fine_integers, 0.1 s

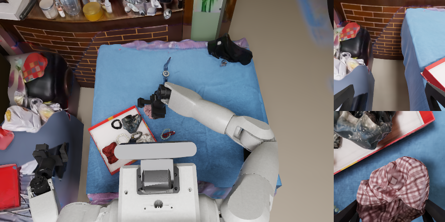R 569 30 67, 1 31 -95, 100 1 1, 71. L 382 482 160, 93 0 -37, 0 -100 0, 89. Camera -35 -30 1343, 43 0 -90, -5 -100 -2
56892,2968,6706,-20421,-20711,-3307,7106,38160,48158,15986,26017,-34,17547,8905

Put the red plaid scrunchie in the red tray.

56863,3316,7099,-20393,-20679,-3294,6576,38150,48142,15972,26007,-26,17542,8905
